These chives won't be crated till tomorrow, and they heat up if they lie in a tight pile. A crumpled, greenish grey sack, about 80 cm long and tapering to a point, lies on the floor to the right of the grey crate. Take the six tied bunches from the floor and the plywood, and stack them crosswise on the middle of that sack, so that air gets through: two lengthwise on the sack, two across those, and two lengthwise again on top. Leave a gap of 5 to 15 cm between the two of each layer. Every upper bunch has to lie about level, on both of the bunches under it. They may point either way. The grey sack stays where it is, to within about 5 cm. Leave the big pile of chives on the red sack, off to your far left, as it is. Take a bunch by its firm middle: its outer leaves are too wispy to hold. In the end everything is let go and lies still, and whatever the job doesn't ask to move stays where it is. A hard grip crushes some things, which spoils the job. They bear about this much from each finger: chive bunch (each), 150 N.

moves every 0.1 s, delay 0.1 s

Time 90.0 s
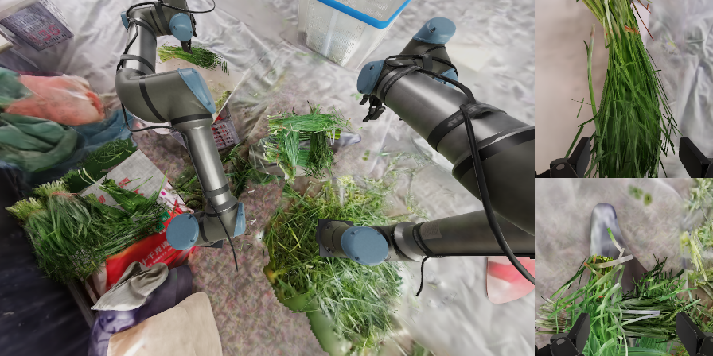C573 R613645366500600501499501400087 L397642480478590538528468591087

R577466428
R567470423
R576464404
R543478435
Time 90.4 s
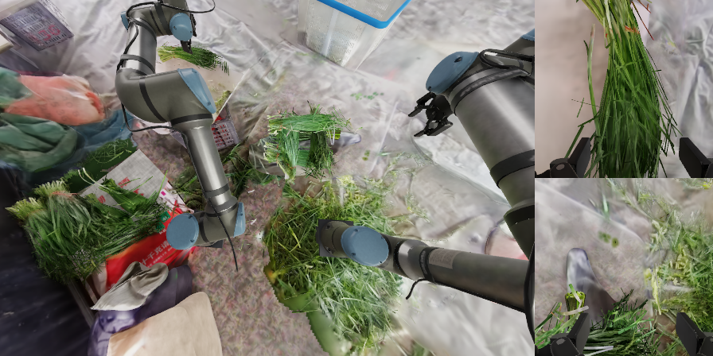C573 R644631337500600501499501400087 L397642480478590538528468591087

R518491469
R505499492
hold
hold
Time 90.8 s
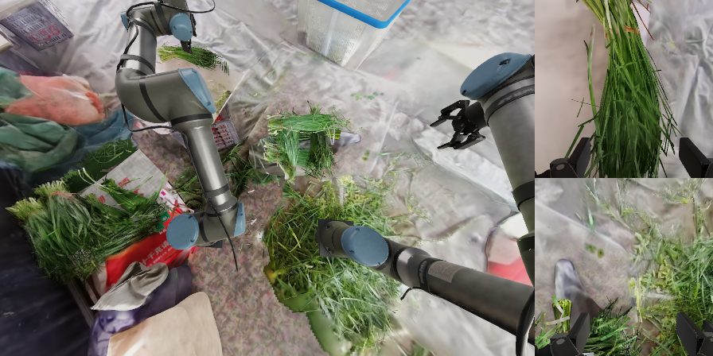C573 R652626326500600501499501400087 L397642480478590538528468591087

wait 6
L498505502
L495510505500499500500
L493514507500498500500
L493515507500497501500
L493515506
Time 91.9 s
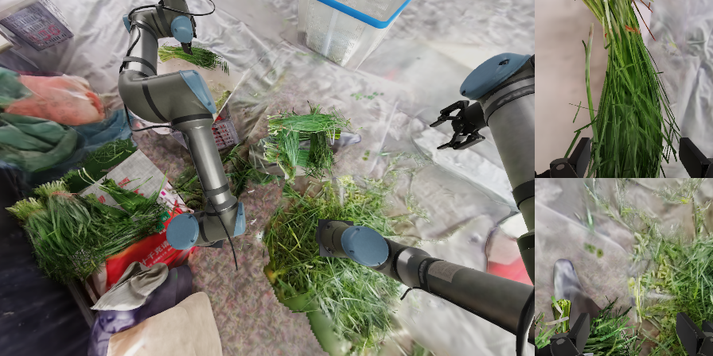C573 R652627326500600501499501400087 L396644481478590538527468591087

L493515507500498500500
L495512506
L494512506
L493513505
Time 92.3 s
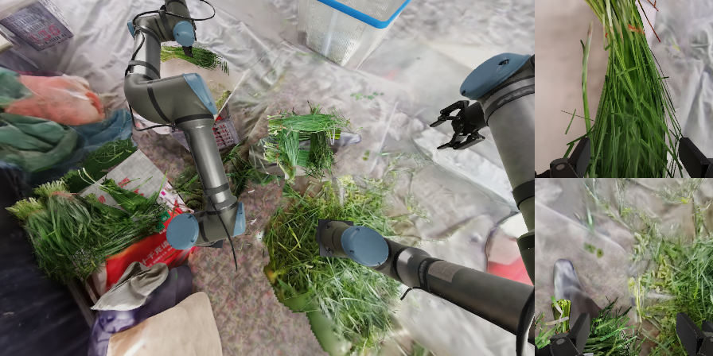C573 R652627326500600501499501400087 L393649484477590538525468591087

L491514507500499500500
L491515506
L492513507
L492513505
